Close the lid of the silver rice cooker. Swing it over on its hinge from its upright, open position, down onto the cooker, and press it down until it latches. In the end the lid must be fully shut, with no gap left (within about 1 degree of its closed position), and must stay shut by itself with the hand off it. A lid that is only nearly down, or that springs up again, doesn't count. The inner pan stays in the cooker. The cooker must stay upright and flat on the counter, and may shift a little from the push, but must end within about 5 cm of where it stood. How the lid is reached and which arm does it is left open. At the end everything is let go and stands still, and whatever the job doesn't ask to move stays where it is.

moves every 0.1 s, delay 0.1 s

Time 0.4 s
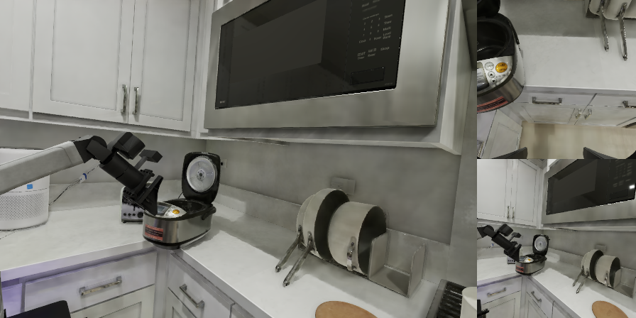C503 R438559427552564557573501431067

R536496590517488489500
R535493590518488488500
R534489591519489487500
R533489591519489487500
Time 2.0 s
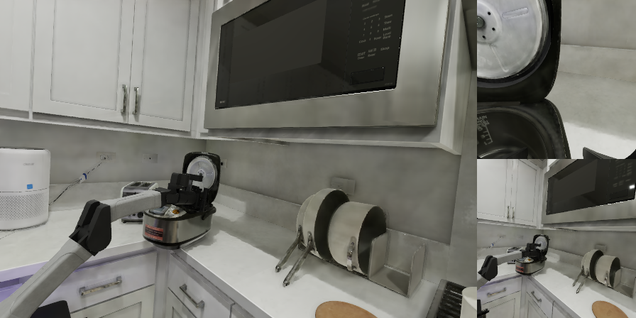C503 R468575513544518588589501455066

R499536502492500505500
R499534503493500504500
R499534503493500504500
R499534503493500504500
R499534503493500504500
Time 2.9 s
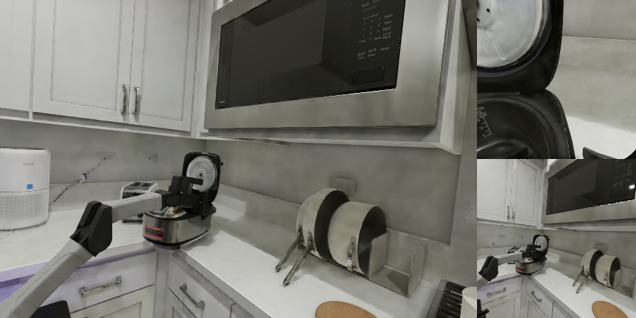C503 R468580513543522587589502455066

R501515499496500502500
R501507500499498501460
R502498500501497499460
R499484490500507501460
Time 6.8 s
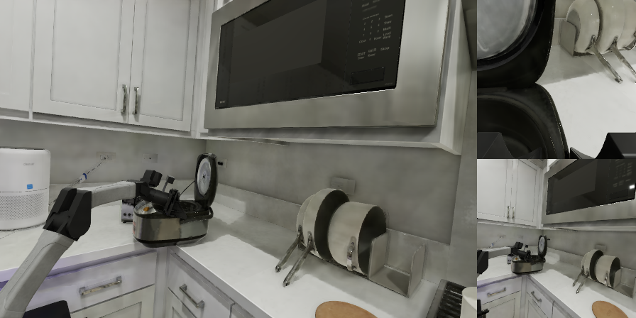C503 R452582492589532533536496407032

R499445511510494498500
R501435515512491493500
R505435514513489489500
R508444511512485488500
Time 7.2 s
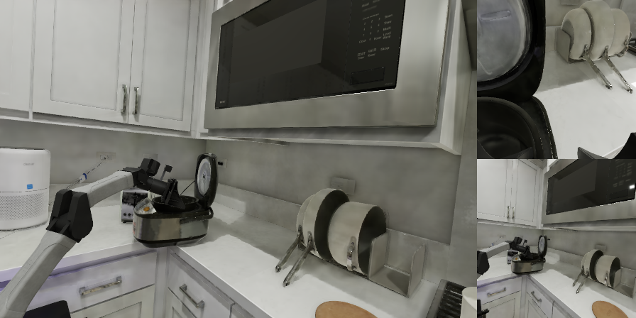C503 R451569488590531532535495407054

R508440509514481488500
R509437503521465483500
R511432498529452478500
R511435496533445476500
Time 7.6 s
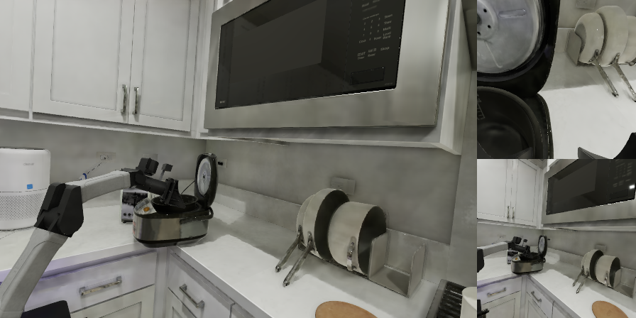C503 R450569486586531541546490412054

R510437494531444474500
R506445507525454477500
R483468538518456482500
R463490556509460487500
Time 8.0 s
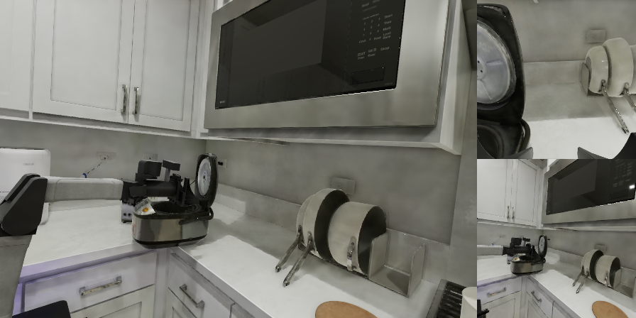C503 R466557470572506569569504428053

R461501554505466491500
R469502545503473493500
R474502540503476493500
R476503538503478493500
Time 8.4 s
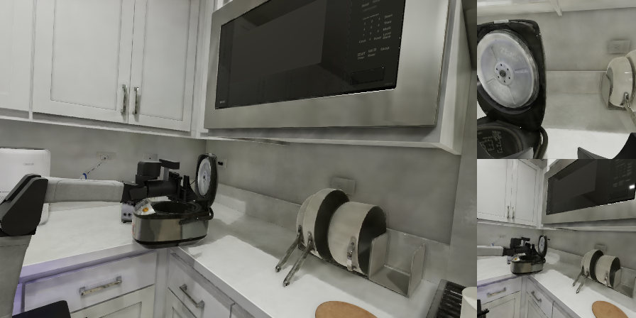C503 R463555475563501578578504437053

R477503537503479494500
R478503534503480494500
R480502528502482495500
R483495519503485496500
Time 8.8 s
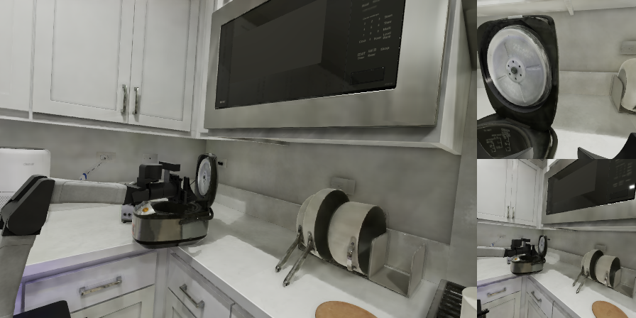C503 R461557480557500582582502443053

R486489511504488496500
R487488507503491497500
R490492505502493498500
R493497502500496499500
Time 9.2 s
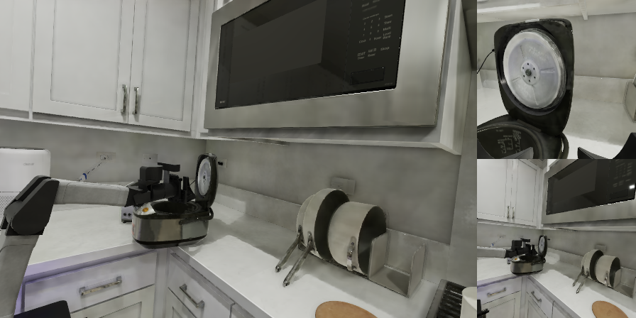C503 R458556484549496587587501451053

R496499501
R498500499
hold
hold
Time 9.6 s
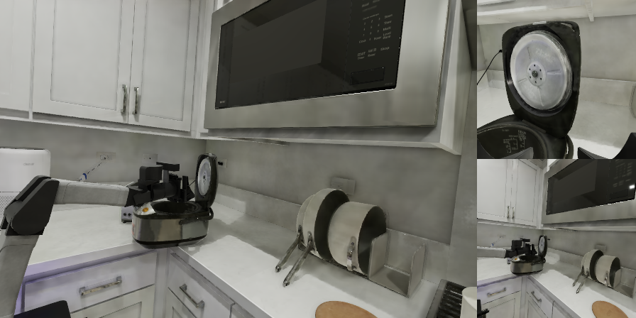C503 R457556485546495589589500454053

hold
R509501497503494500460
R519501494506487498460
R538488507516487494460
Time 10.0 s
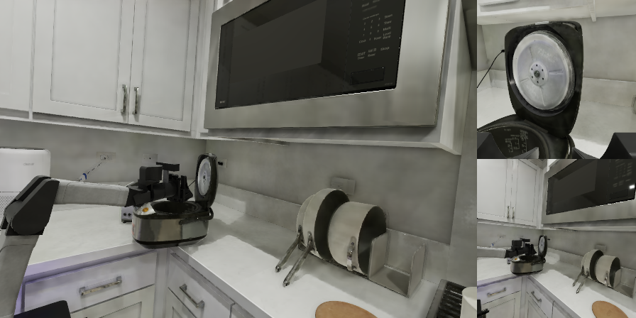C503 R456555485543494590590500457029

R558477519524491490482
R565470536528493490500
R560461542531494489500
R542461539525495491500
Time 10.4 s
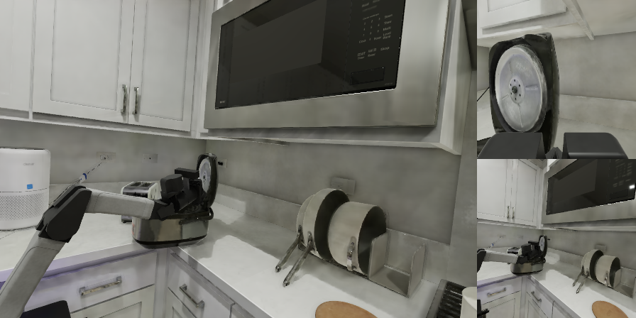C503 R476554493536475590593502463000

R526466534518497493500
R510477525511499496500
R502489523505500499500
R483490521502496500500
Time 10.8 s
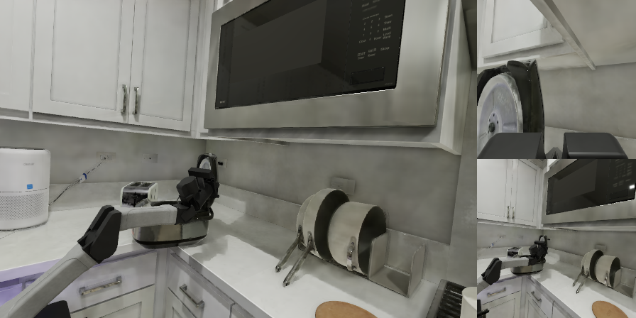C503 R485543504529454584594498467000

R469484521501492499500
R460484517501489498500
R446479518502484494500
R443484517499483497500
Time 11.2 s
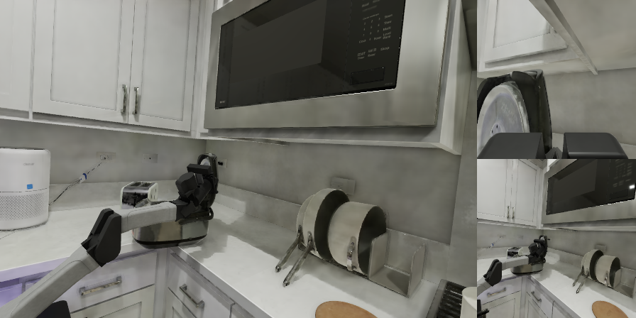C503 R483540507529453583594498466000

R440489516495482500500
R437491513493481506500
R436494511492479510500
R433498509491478516500
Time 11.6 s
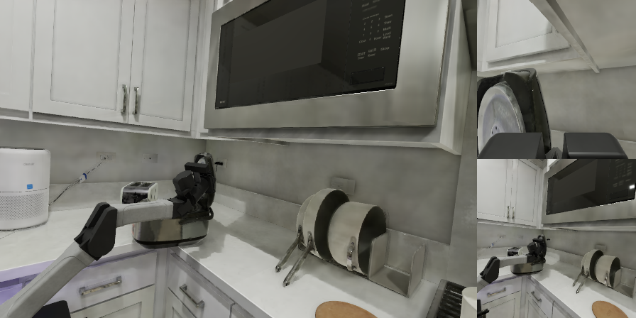C503 R480539505530456585595501467000

R433501507491477521500
R433506505491478525500
R434509503491479528500
R435513501489482531500
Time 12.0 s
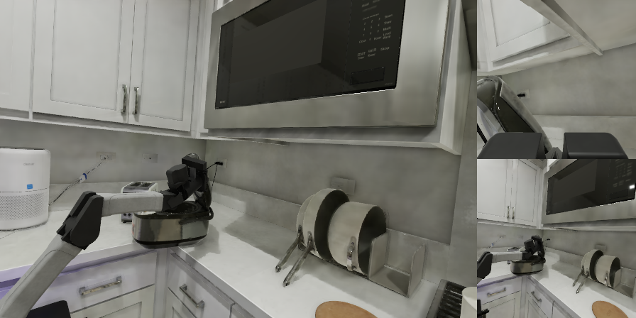C503 R472540501531467589595517473000

R436516499487485534500
R438520498487487538500
R440523496487489542500
R446539500485494548500
